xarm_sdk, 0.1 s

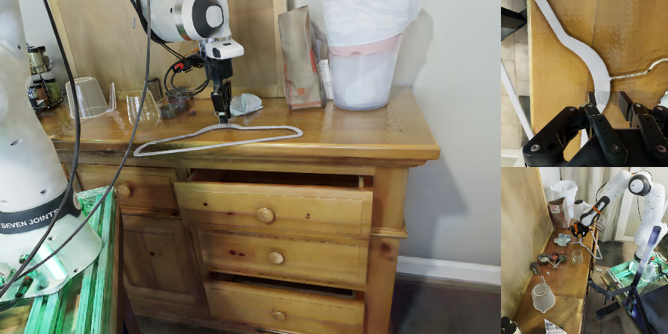R 415 322 30, -1 0 -100, 46 89 0, 35. Camera 218 -589 346, 24 85 -46, 94 -32 -10
arm.set_servo_cartesian([415.2, 321.6, 29.6, -179.7, -0.3, 152.5])
arm.set_gripper_position(341)

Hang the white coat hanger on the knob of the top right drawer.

arm.set_servo_cartesian([412.6, 319.5, 19.5, -180.0, 0.0, 152.4])
arm.set_gripper_position(345)
